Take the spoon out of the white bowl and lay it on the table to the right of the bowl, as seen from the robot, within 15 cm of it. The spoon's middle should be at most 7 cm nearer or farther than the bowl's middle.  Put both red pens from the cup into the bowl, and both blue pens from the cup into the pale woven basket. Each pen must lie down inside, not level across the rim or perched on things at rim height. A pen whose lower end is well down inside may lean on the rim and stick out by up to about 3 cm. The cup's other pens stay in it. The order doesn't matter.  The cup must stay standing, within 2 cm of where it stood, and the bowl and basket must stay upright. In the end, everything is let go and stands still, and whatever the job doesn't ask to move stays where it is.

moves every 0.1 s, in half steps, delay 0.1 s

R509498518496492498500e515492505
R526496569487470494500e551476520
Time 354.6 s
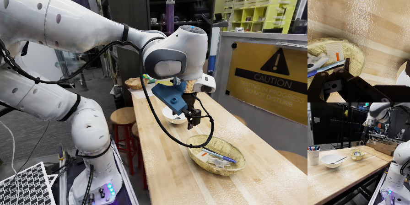C527 R523589380498598522448480583089e410499343

R542498647475440490500e597458544
R545506733468412487500e642444577
R526520792465396487500e665444608
R518524724475422495500e635458596
R496534712482428497500e620472601
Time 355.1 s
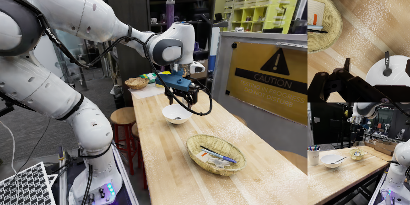C527 R524589412500600507418496557089e422494349

R495528655488446500500e588484581
R501514602494462499500e556492554
R507502555497478499500
R514494522502490499500
R516490506502494499500
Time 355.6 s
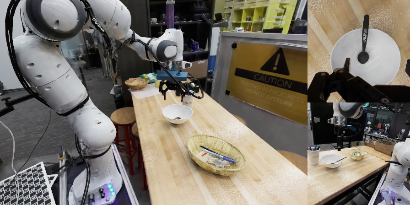C527 R521595436499600499405500532089e436490361

R514490503
R512490504
R511494502
R507496500
hold
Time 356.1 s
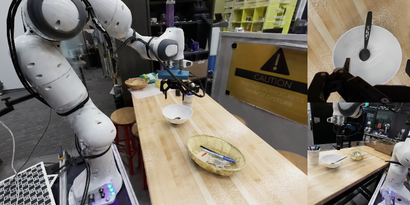C527 R523594437500600500405500530089e436490362

hold
hold
hold
hold
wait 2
R495514482491502504460
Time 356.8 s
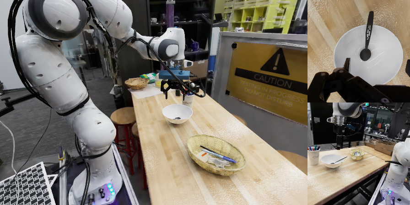C527 R523594437500600500405500530089e437490362

R491530463481502507460
R489546445465504513460
R489554435454504513460
R490558437451506513466
R492558443450508511476
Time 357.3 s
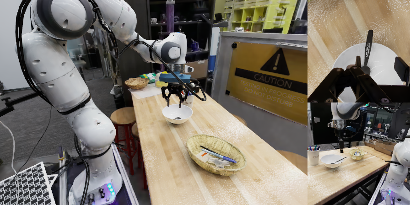C527 R521600429493599486405498530054e441490365

R494554454460508509485
R497550459472506504494
R499538469481506500500
R500526474488504496500
R498516482492504495500
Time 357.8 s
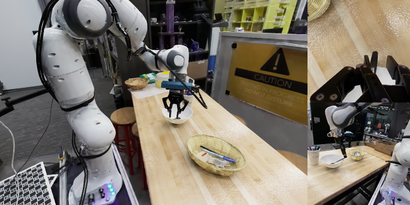C527 R520610421486594468405497532034e449491373

R497510485494504494500
R497508488496504493500
R497506488496502493500
R496504491496502493500
R497504492496502493500
R497504492496502493466
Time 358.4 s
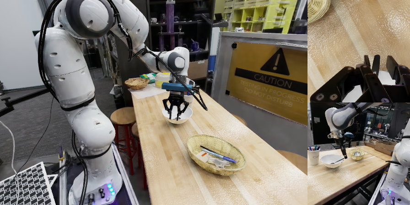C527 R520612420485593467406496533034e450492373

R497504492496502493466
R496504493497502495468
R498502497500502496477
R499500498500502496486
R499500498501500497489
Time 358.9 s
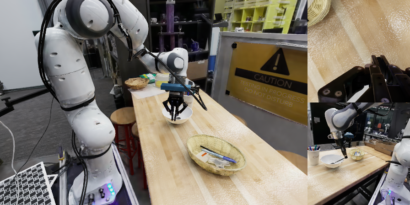C527 R519612419486593465406499534011e449492373

R499498498502500499489
R499498498502500499489
hold
hold
hold
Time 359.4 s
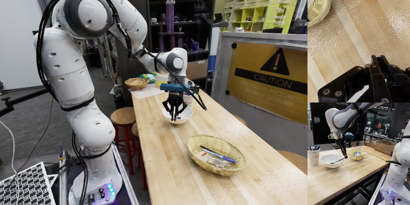C527 R519612419488593465406500534011e449491373

hold
R500484500504500500490
R500468500509500499490
R500460500523500492490
R497458502537498488490
R491462501549498487490
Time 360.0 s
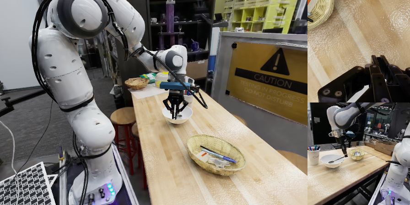C527 R521609419491595470406502535011e445491369

R486464497553496487490
R483464496553496487490
R484462498551496486490
R484472501538496492490
R486482504524496496490
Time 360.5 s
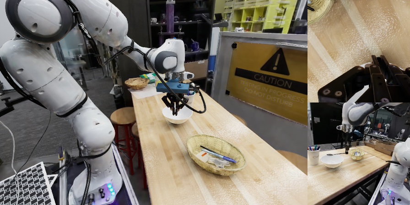C527 R521603419501600498407502535011e431491356

R488492508514496500490
R491498513508496502490
R494500513508494505490
R497500514508494505490
R499500513505496504490
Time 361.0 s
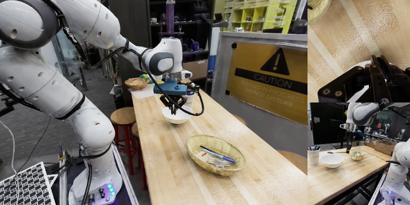C527 R519601418503600504406502535011e425492351

R501500509
R502500506
R502500503
R504500502
R504500502
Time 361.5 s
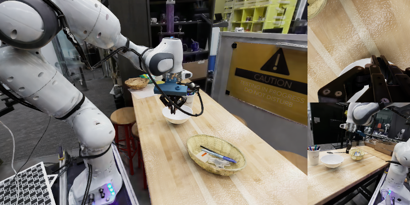C527 R519601419502600506406500534011e426492351

R504500502
R504498502
R504498502
hold
hold
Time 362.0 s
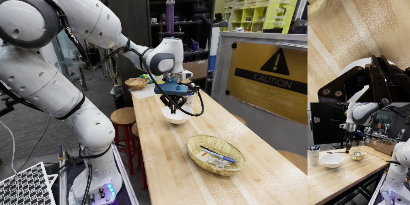C527 R519601419502600506406500534011e426492351

hold
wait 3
R514478474502514499490
R532456451505528497490
R542472435506544494490
R540496429506554494490
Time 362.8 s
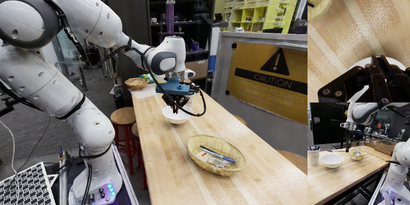C527 R522600418503600507407500537011e426492351

R525536443506558494490
R515566460505558492490
R504588473506560491490
R500598481506560491490
R499602487505558492490
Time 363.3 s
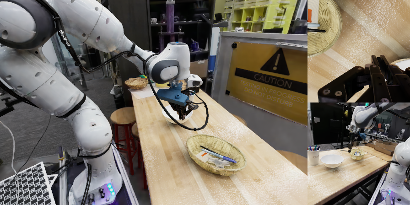C527 R528605409509599510427500568011e426492353

R498596489505552492490
R499580491504542495490
R497568492502532496490
R499558491502524496490
R498548494502518496490
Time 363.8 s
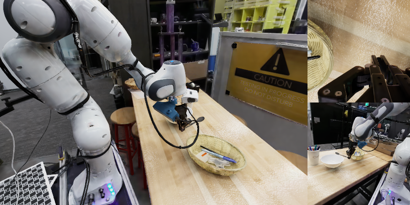C527 R529621408514598510447500585011e433491359

R497540492501514497490
R496534493501510497490
R497530495501508497490
R495526496501506497490
R494522494
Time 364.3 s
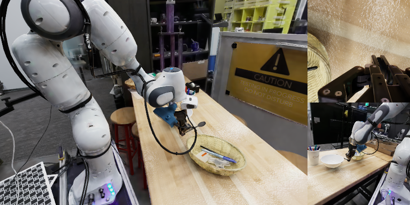C527 R529626408515598509451499587011e438490363

R494520494
R494522494
R492518495
R492514495499504498514
R492510495499504498513
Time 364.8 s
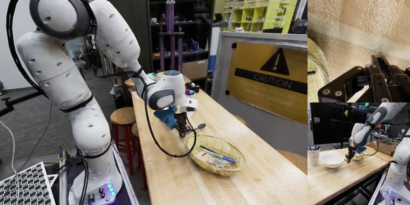C527 R529630408516598509452499588011e441490364

R495506496501504497513
R495504496501504497506
R494504494
R494504494
R495502496
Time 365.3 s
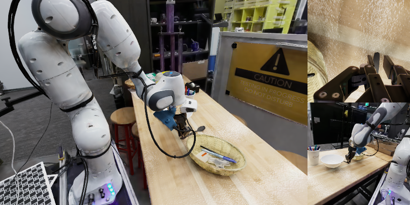C527 R529631408516598509452500588024e442490365

R496500498
hold
hold
hold
hold
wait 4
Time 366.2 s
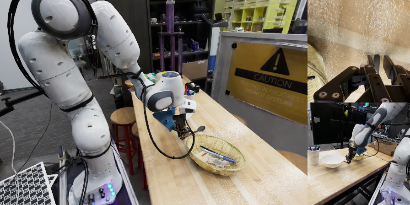C527 R529631408517598509453500588024e441490365

hold
R499454503
R502406506
R512372530505500504500
R523352554509500506500
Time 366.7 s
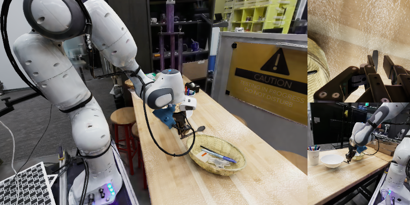C527 R529626408517598509453500588024e437490363

R532358584513500509500
R537376605515498512500
R545396621517498515500
R552412628517498520500
R552432621515498519500
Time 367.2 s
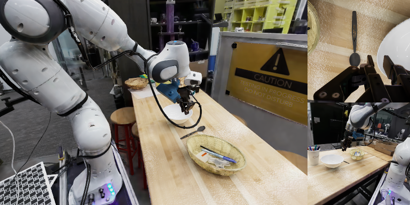C527 R535600422516597518453491588024e429491358

R554450610512498518500
R551464601511498517500
R540480577508498516500
R540480577507498515500
R540478581507498515500
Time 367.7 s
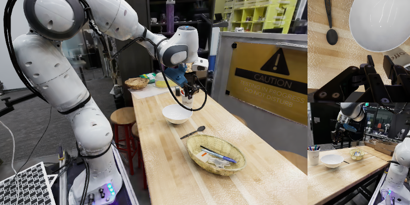C527 R541589438511596526454482587024e437490363

R542474587509498513500
R538478578506498513500
R535486570505498511500
R532492565502500511500
R529496560502500511500
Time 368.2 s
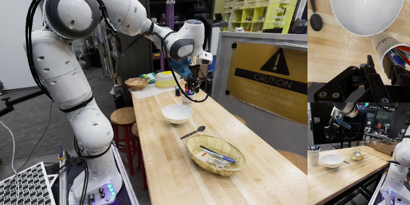C527 R547583450508595531454476585024e445491368

R525498553502500511500
R521500548501498509500
R518502543501498509500
R515504538501498509500
R512504537501500509500
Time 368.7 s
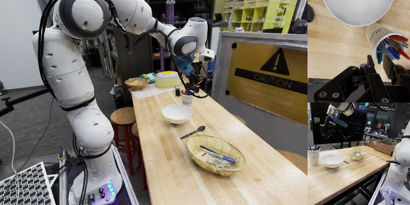C527 R551581457506595532454474585024e449491371

R511504536501500509500
R511504536501500509500
R511504531500498507500
R509506525500498507500
R506508520500498507500
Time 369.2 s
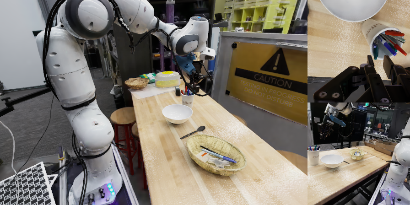C527 R552580460506594533454474585024e451492373

R505510518500500507500
R504510517500500507500
R504510517500500507500
R504508514499498506500
R505506511
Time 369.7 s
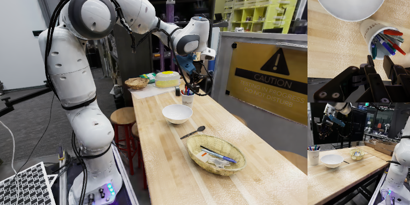C527 R552581461504594533455473585024e453492374

R503504505
hold
hold
R498496497
R498496497
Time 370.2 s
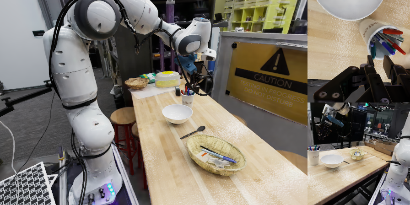C527 R553582463503595532455472585024e455493376

R496498498
R496498498
R496498498
R498498497
R498498497
R498498497
R499524506500504500500
R499546513499506503500
R500548514499508503500
R506558520500508500500
R511556524501508497500
R511554524501508497500
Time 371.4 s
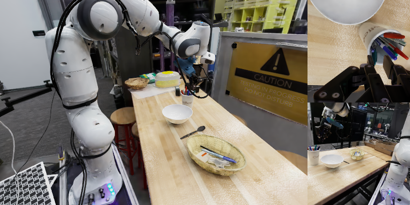C527 R552586463501595531457472586024e456493377

R511544521501506497500
R510538520502504496500
R511534517
R508532516
R507528515
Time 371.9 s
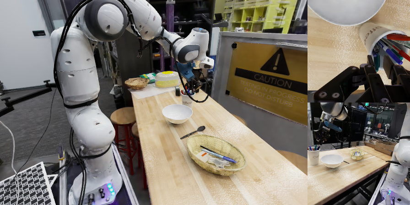C527 R552593466501595531459473587024e459494379

R507528515
R508528516
R509526513
R509526513
R508520512
